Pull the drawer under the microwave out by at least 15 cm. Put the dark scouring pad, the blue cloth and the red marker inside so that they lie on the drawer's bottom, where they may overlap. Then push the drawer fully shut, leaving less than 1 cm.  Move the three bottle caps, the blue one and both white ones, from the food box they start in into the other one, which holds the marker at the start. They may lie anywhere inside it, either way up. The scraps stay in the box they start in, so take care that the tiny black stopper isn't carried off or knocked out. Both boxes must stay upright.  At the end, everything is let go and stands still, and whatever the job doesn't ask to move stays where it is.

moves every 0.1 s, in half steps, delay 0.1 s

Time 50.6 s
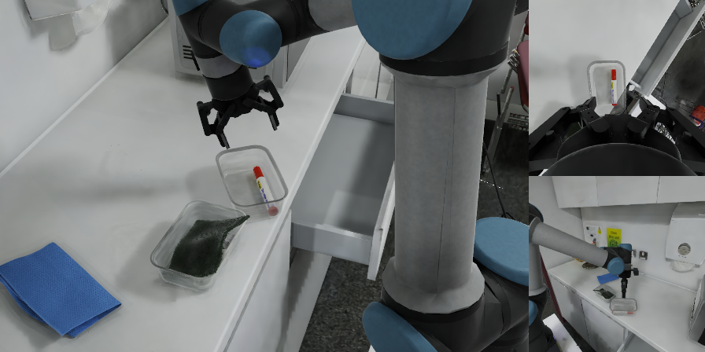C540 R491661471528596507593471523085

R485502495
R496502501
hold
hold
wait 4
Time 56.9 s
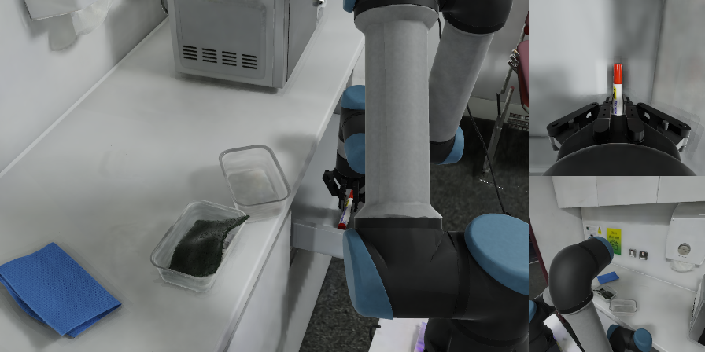C540 R547737508500600499594500467016

hold
hold
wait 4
R500492500500500500540
R500484500500500500540
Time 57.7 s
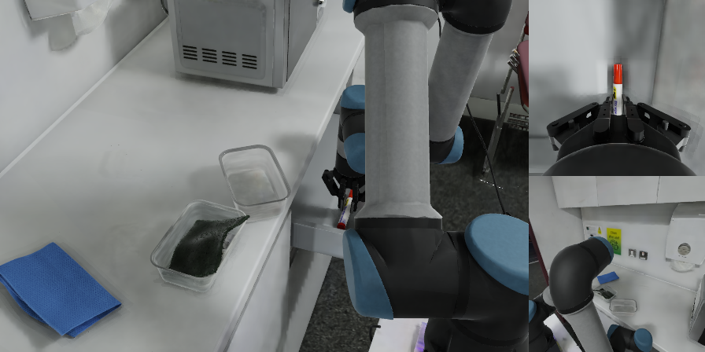C540 R547737508500600499594500467016

R503446499502500501540
R503412497500500500532
R520370492500500500521
R534354487500500500510
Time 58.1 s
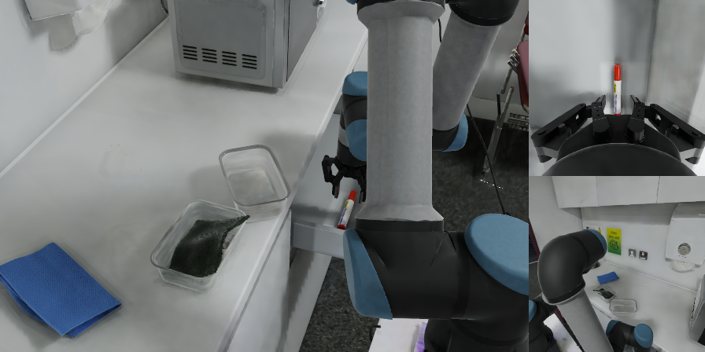C540 R547723508500600499594500467058

R532340488
R518340491
R506336496
R503336499
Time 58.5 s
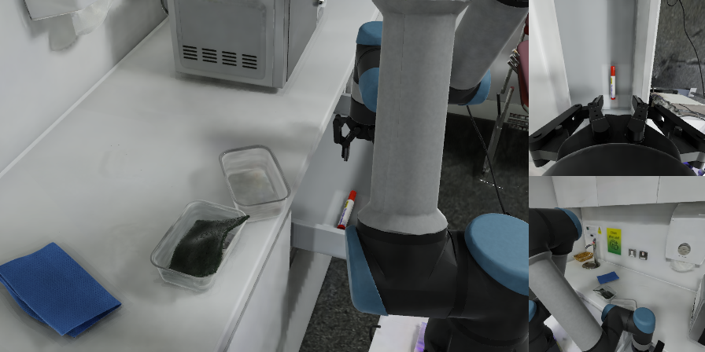C540 R551694506500600499594500467058

R492336493
R484340486
R450368455502490494500
R422394432503478491500
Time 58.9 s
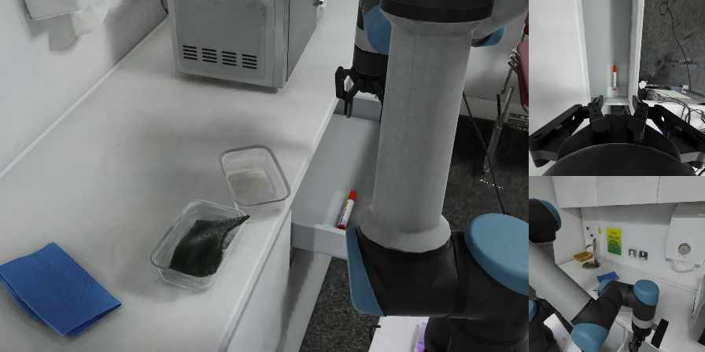C540 R548666503500600500595500468058

R394442405505470487500
R386470398505470487500
R379494391503472486500
R381494392503472486500
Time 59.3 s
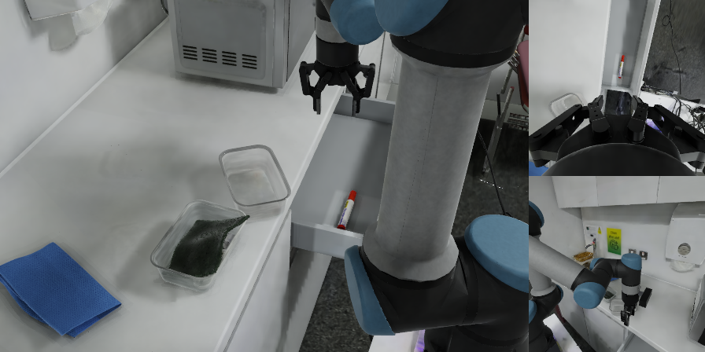C540 R524658483509599503599491488058

R381494392502472488500
R382494390502472488500
R381496392502472488500
R383494393505472487500
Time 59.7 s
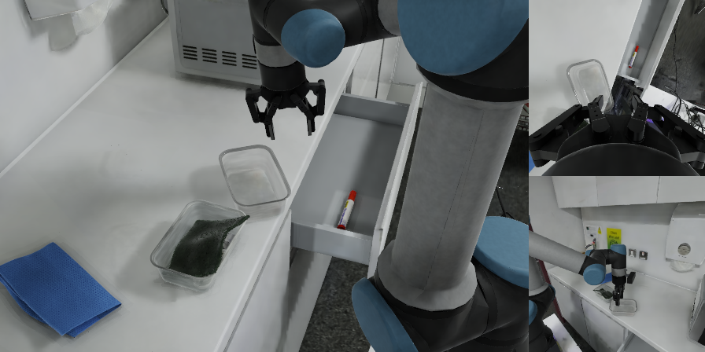C540 R505657466515599507599484504058

R383494395505472487500
R381494394505472487500
R380494396503472486500
R380494396503472486500
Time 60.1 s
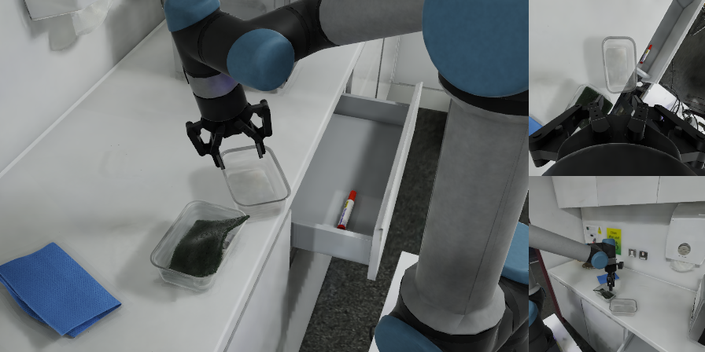C540 R483656446522597513595476521058

R382494396503472486500
R380496396502472488500
R380494396502470488500
R380494396505472487500
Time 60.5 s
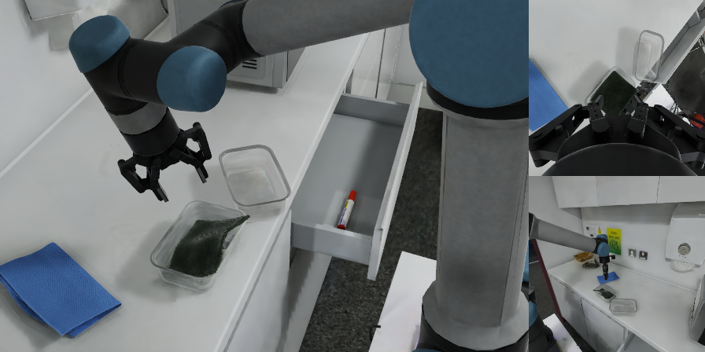C540 R460655427526595518587468537058

R380494396505472487500
R380496396505472487500
R380496396502470488500
R380496396503472486500
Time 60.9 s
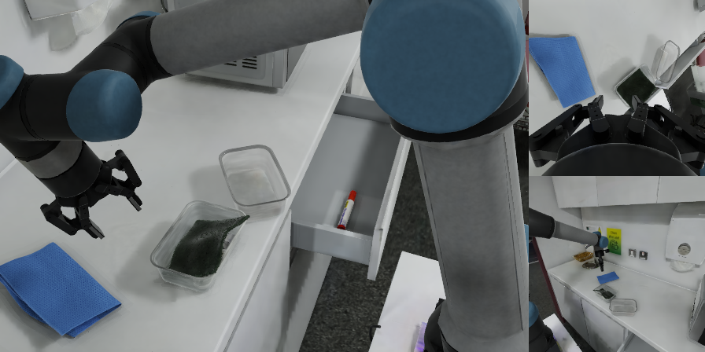C540 R438654408530592526576461552058

R379498400503472486500
R378502401505470487500
R384526431503476491500
R391548459503486492500
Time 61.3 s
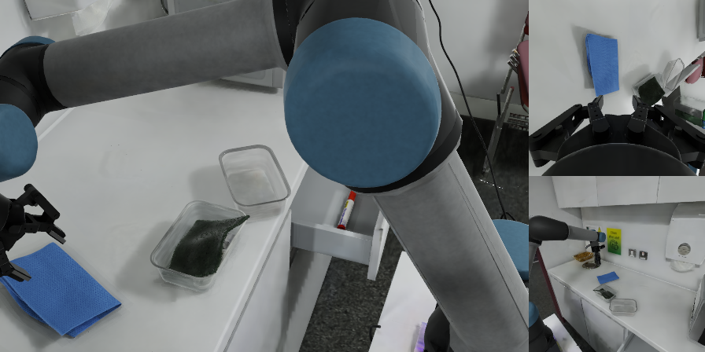C540 R415655390531589534562454563058

R420554493499494496500
R446544504
R478524507
R490510505
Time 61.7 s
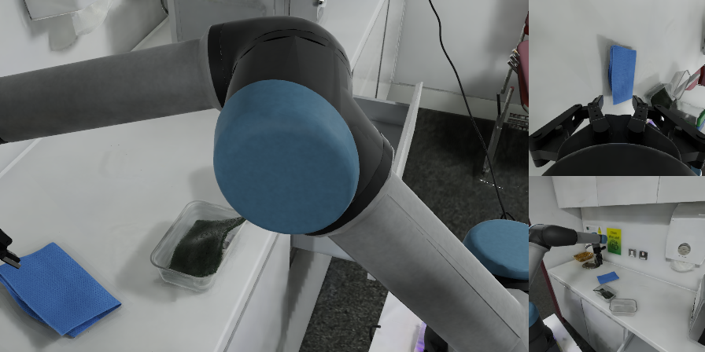C540 R404663389532588534560453565058

hold
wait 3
R512526515502502501500
R521550524502504501500
R532574537500506500500
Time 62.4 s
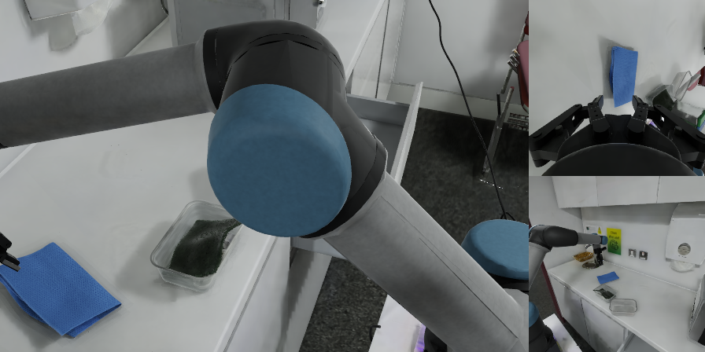C540 R405667391532588534561453564058

R533578539500506500500
R533576539500506500500
R530570534
R525558526
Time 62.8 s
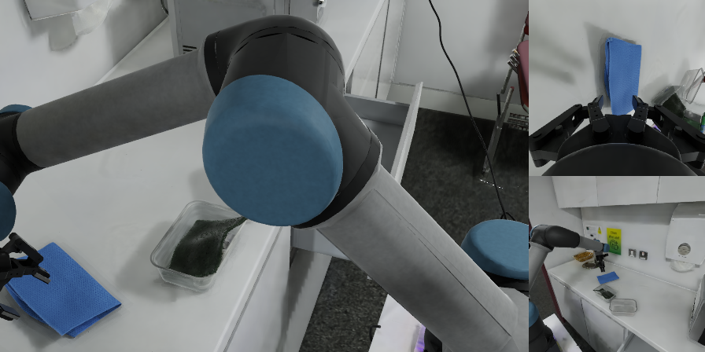C540 R410681398533588533563453562058

R520548520
R511526510
R507512505
R504504501
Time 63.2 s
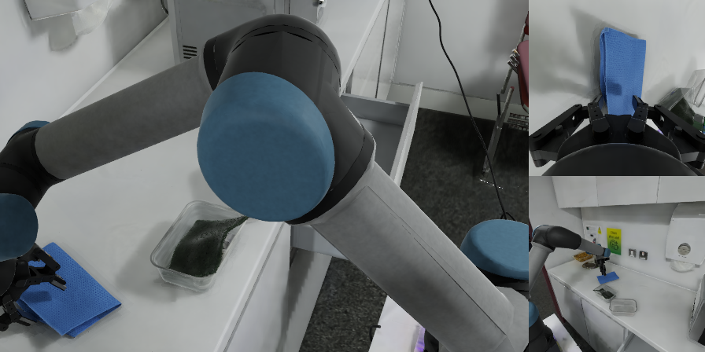C540 R413687400533588533563453562058

R504504501
hold
R502500501500502500460
R502500501500502500460
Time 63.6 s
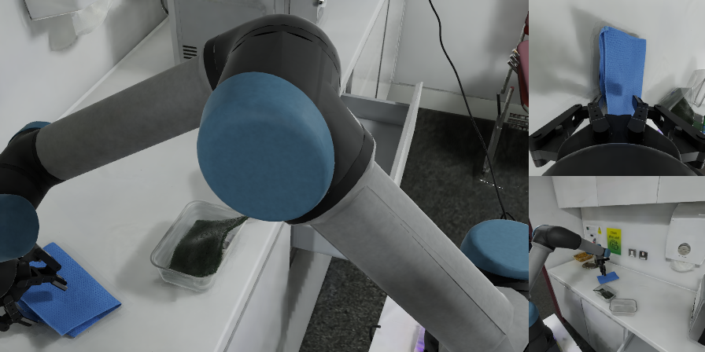C540 R413687400534588533563453562056

R502498501500502500460
R500498500500500500460
R500498500500500500472
R500498500500500500485
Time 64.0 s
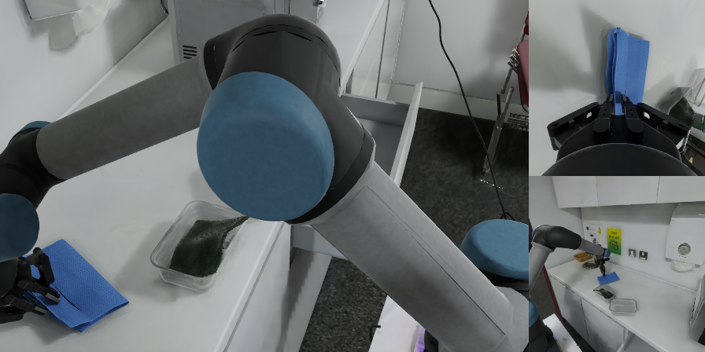C540 R413687400534588533563453562013

R498498499500500500487
R498498499500500500488
R498498499499500502488
hold
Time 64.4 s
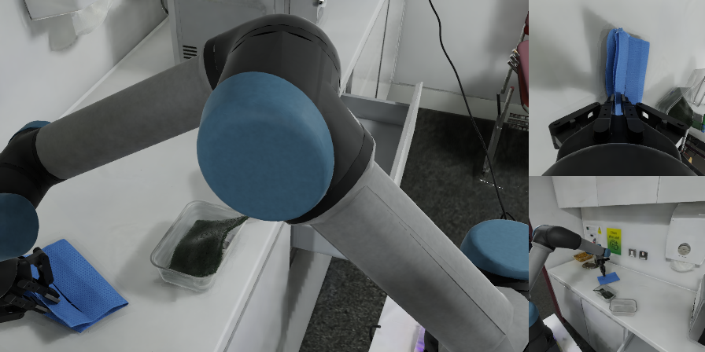C540 R413687401534588533563452562011

R499468497493500508490
R497436497487500512490
R497386497477502522490
R495358496473502529500
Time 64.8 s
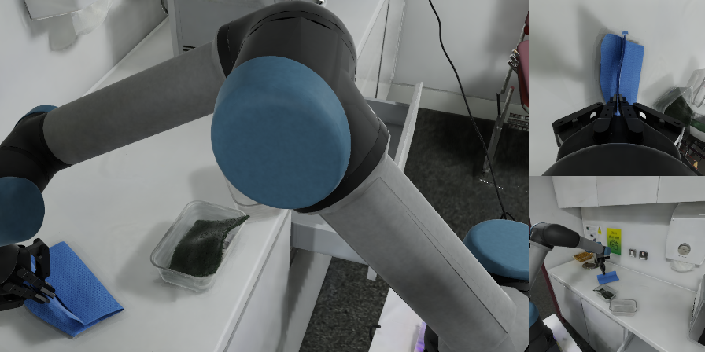C540 R413678400528592527566461565003

R497336497469500534500
R498336495469500534500
R510338501470502532497
R521340507472504530497
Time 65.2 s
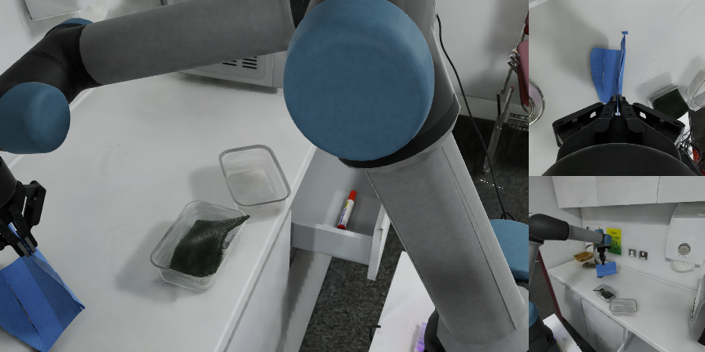C540 R413649400508599507571489569003

R561360526483512519497
R592380541493518508497
R619408559500524500497
R620420568501524503497
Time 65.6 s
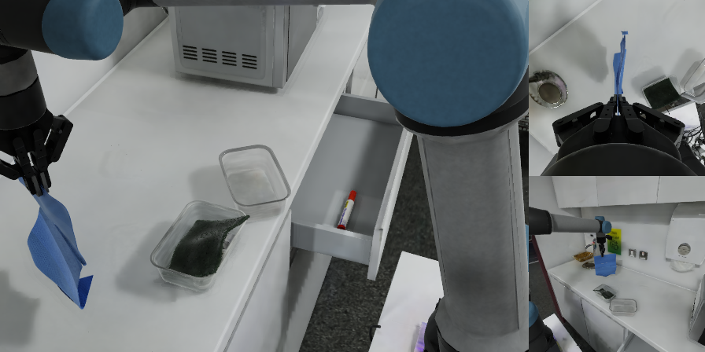C540 R427626407501600500578500562003

R622448588501526503497
R618464599499526502497
R614484610500526500497
R611490612500524500497
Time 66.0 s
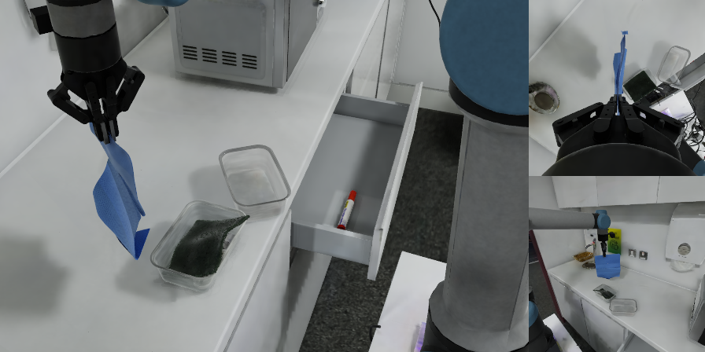C540 R449620424500600500587500549003

R610494615500524500497
R610494615500522500497
R610494615500524500497
R608496613502524501497
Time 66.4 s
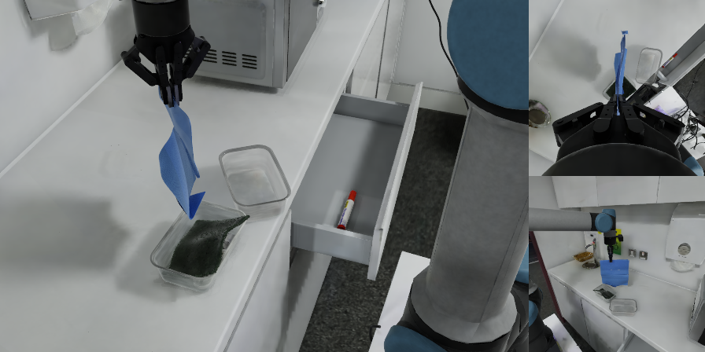C540 R469619446501600500594500535003

R608496615501524503497
R608496615499524502497
R610496615500524500497
R610496615500524500497
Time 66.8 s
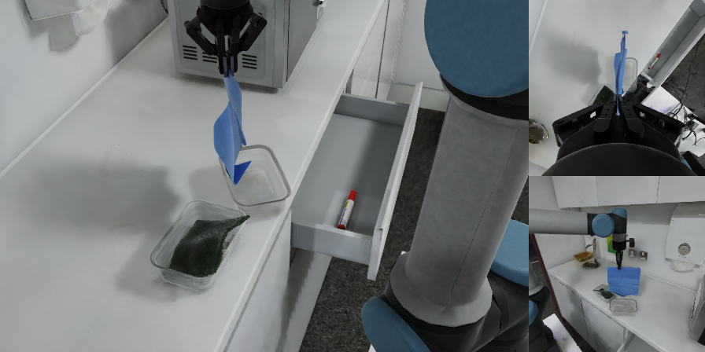C540 R489620467500600499598500520003

R608496615502522501497
R607496617500524500497
R607494617500524500497
R606494619500524500497
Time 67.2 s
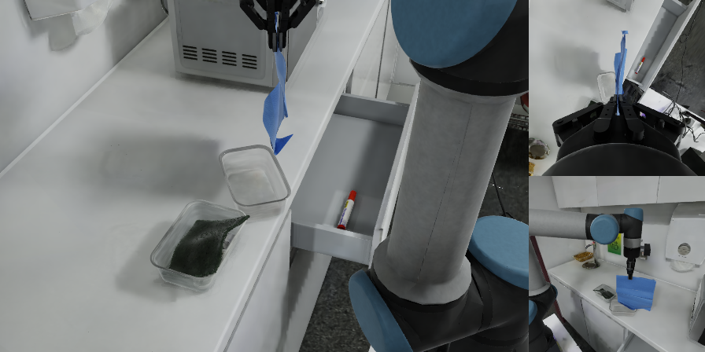C540 R509620489500600499600500505003

R606494619502522501497
R606496619502524501497
R608496619502524501497
R608496619500524500497
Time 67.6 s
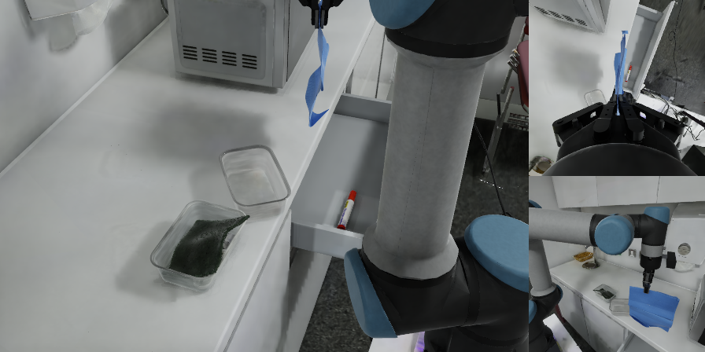C540 R529620510500600500600500490003

R606494619500524500497
R606494619500524500497
R605508616502524501497
R604520613502526501497
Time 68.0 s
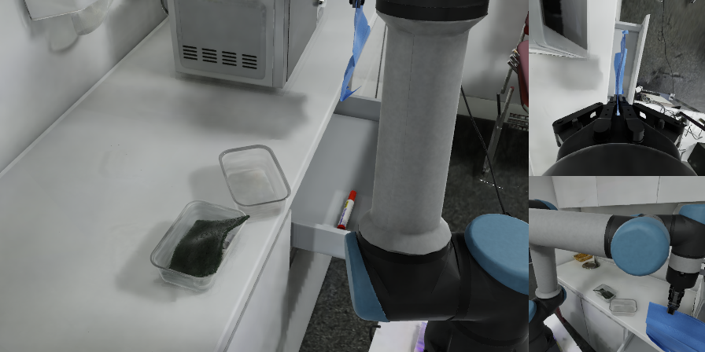C540 R548620532500600500597500476003

R581568588502520501497
R559606566500512500497
R527642531
R512650515
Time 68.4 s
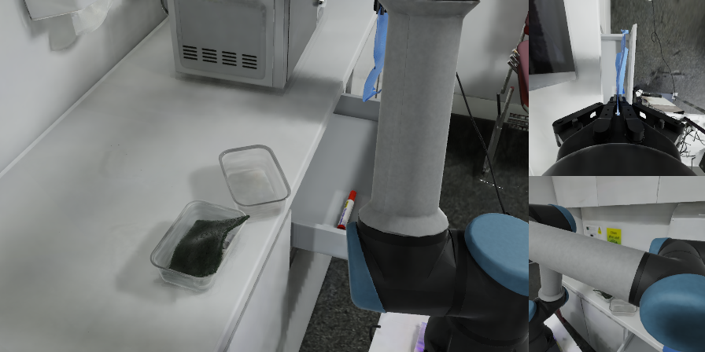C540 R561637545500600500594500467003

R500658500
R499658502
R498656499
R498658499
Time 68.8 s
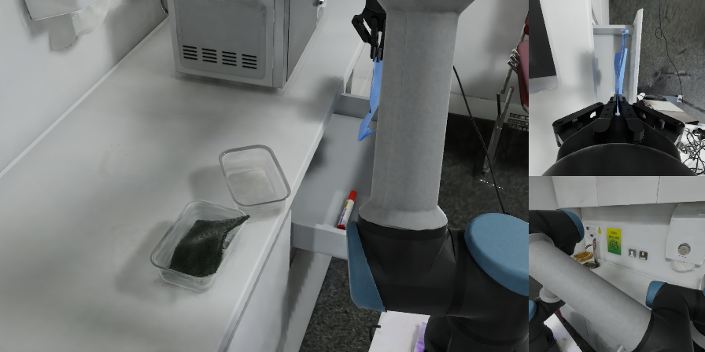C540 R561667545500600500594500467003

R498658499
R500660500
R498652499
R498646499
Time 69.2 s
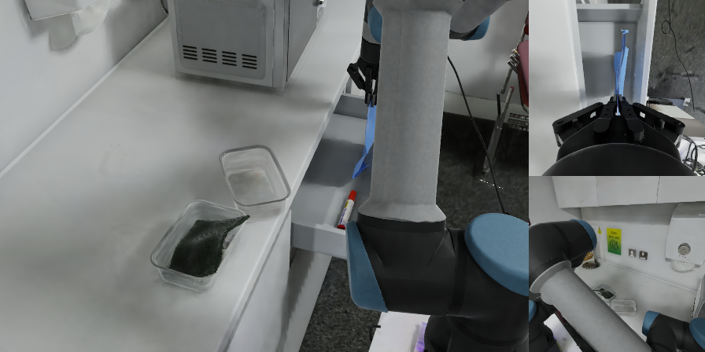C540 R561696545500600500594500467003

R498616499
R498592499
R498564499
R498552499
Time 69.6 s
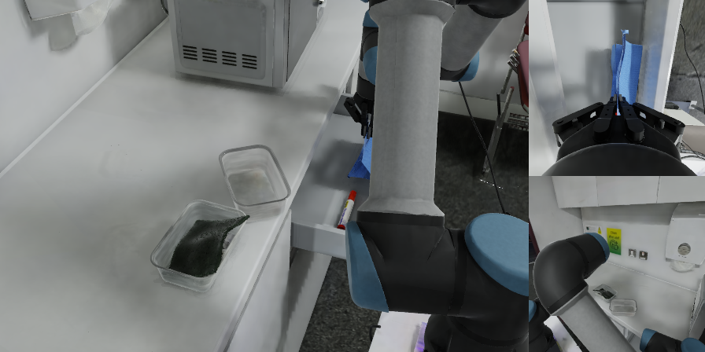C540 R561714545500600500594500467003

R498528499
R498512499
hold
hold
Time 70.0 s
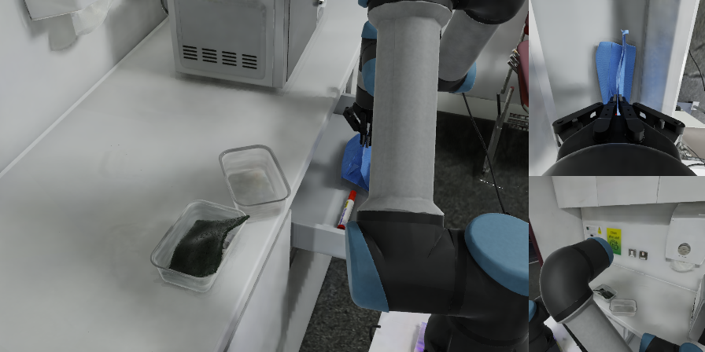C540 R561718545500600500594500467003

hold
hold
R498492499500500500532
R498484499500500500532
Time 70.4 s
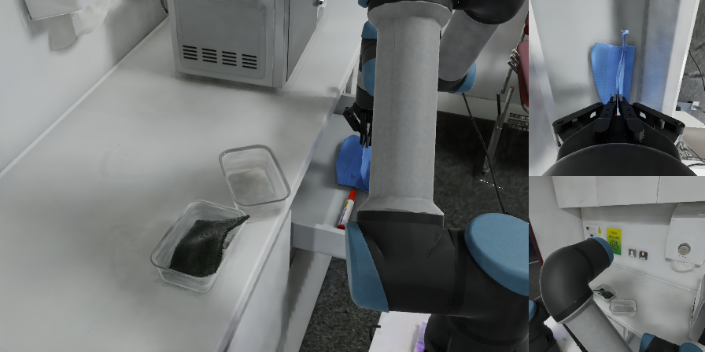C540 R561718545500600500594500467004

R500446500500500500531
R499414502500500500520
R499370502502500501508
R501348504
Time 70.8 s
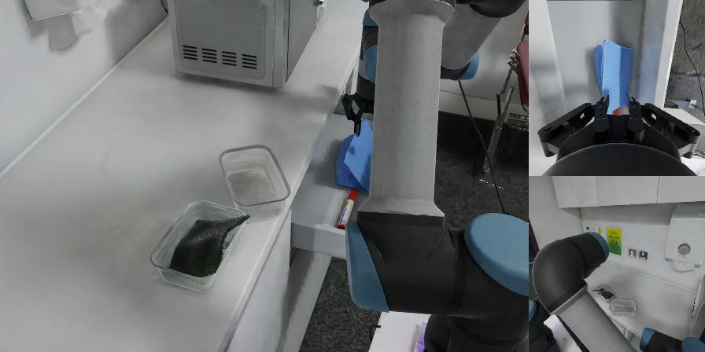C540 R560706545500600499594500467035

R501332504
R502330507
R492336487
R484342469
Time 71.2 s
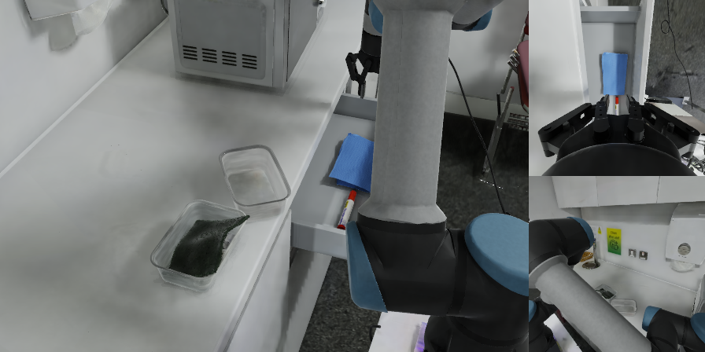C540 R560676544500600499594500467035

R459380424502500511500
R442416394502498524500
R426460368502498530500
R427478366503498527500
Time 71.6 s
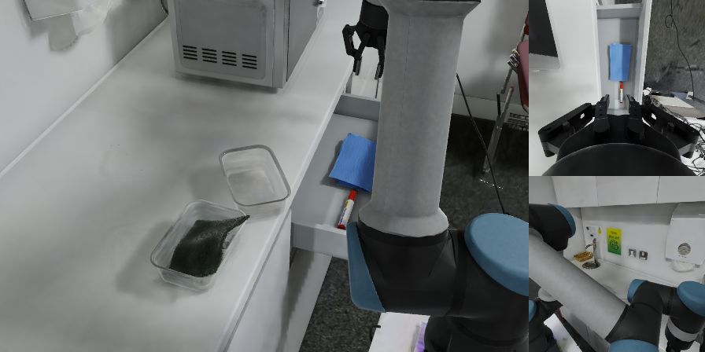C540 R551660526488599500594511467035

R426492363502498524500
R426492363502498524500
R424494362501498526500
R424494361503498527500
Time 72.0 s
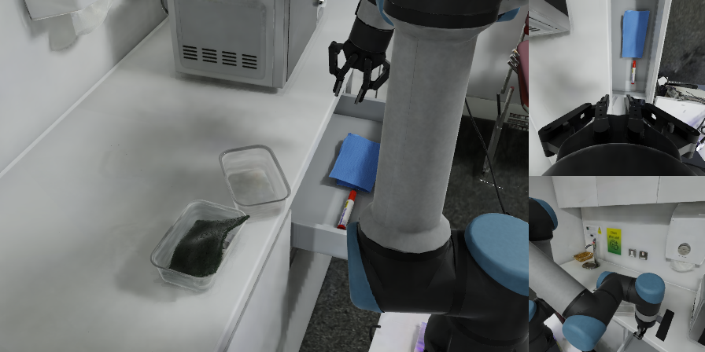C540 R537660501472596500591526468035

R424494362503496527500
R424496361504496525500
R424496362502498524500
R424496361502498524500
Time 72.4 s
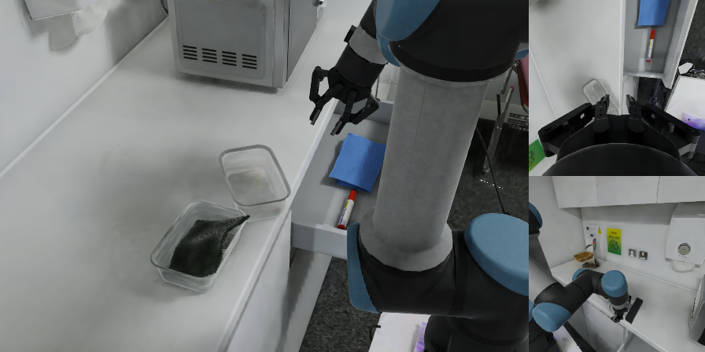C540 R523660475457590500586541470035

R424494362501498526500
R424496361501498526500
R426496361501498526500
R424498361501498526500
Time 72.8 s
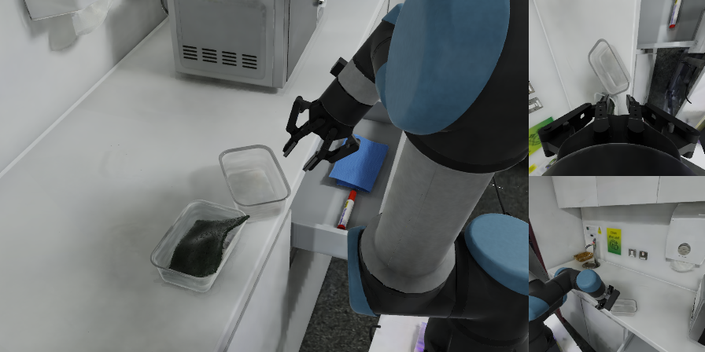C540 R509660449443582500578555471035

R430498373502498524500
R437498384501498522500
R454498414501498515500
R467498437500498511500
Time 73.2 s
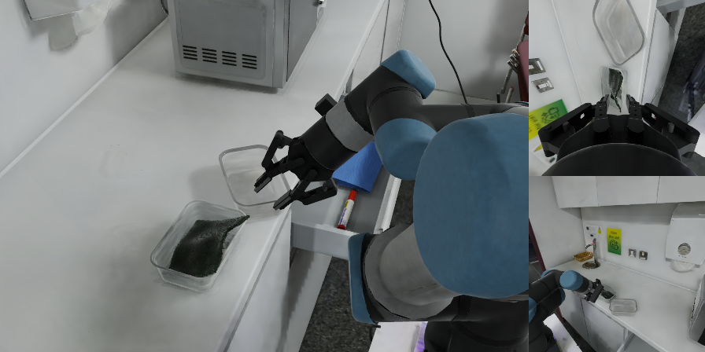C540 R497660428432573500570566472035

R483498471
R494498487
hold
hold
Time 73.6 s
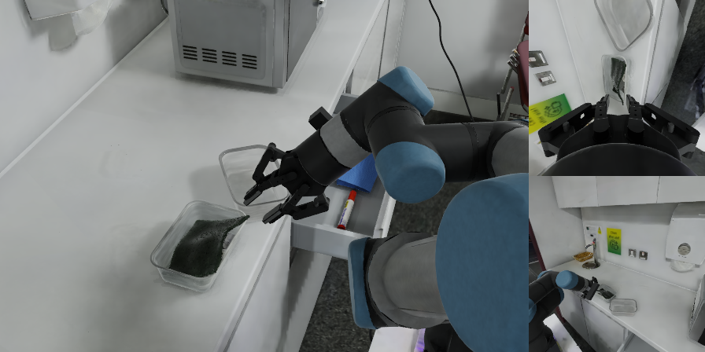C540 R495660424430572499569567472035

hold
hold
R482518502502502501492
R463536504502502501492
R446554502500502500493
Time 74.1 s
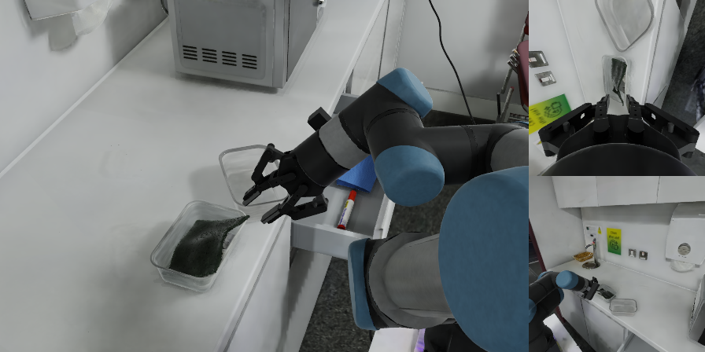C540 R492662424430571501568568473027

R446556502
R453552500
R460546499
R466536499
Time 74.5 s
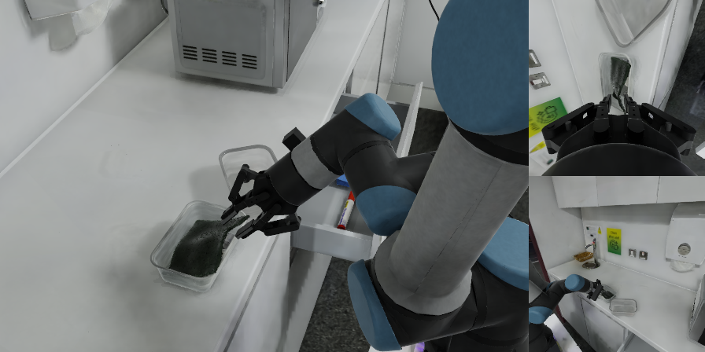C540 R483671425430571501568568473027

R471532498
R483518500
R493508502
hold
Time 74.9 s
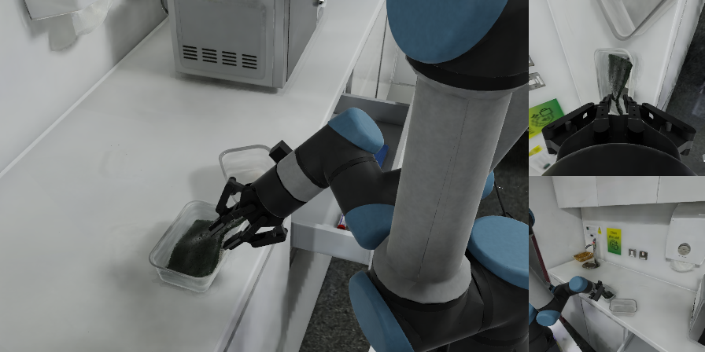C540 R480676424430571501569567472027

hold
hold
R499498502500500500473
R499498502500500500473
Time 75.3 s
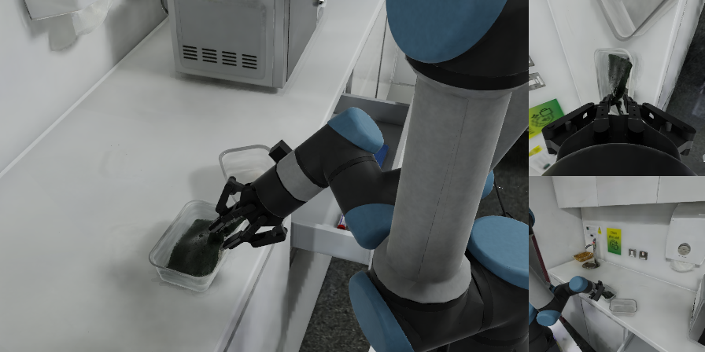C540 R480676424430572501569567472025

R499498502500500500475
R499500502500500500489
R500500500500500500491
R500500500500500500491
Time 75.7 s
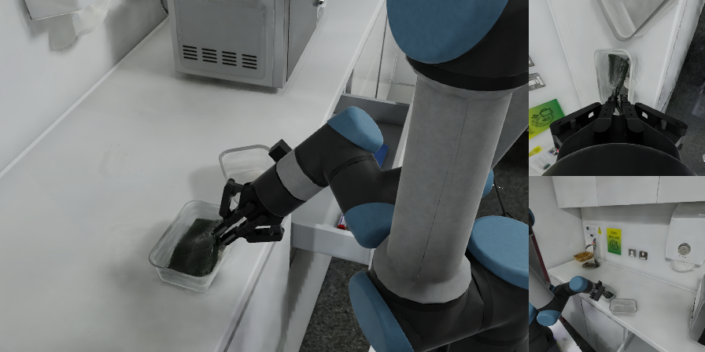C540 R480676425430572500569567472009

R500498500500500500491
R500472500
R500444500
R501396503
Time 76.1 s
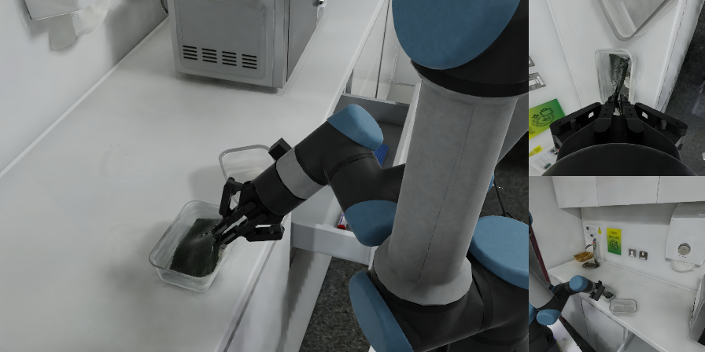C540 R480671424430572500569567472009

R503370503
R535378538
R566406570502498501491
R597454604
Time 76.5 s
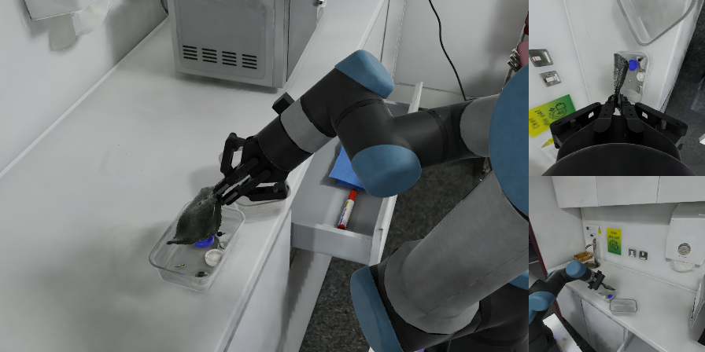C540 R485651430430572500569567472009

R605482612503498503491
R611504618
R611504618503498503491
R611504618
